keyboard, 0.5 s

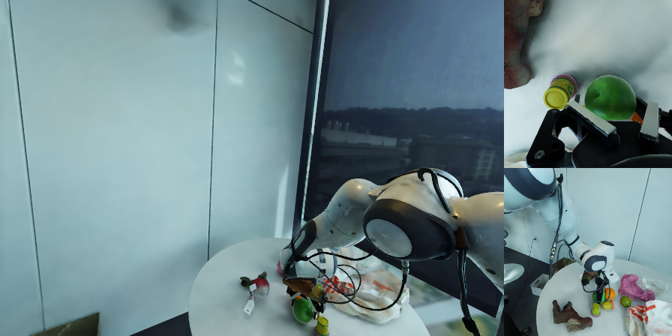R 257 666 713, 1 100 -1, -79 1 61, 89. Camera 702, 1 15 99, 100 -8 0

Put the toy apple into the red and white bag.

> x43
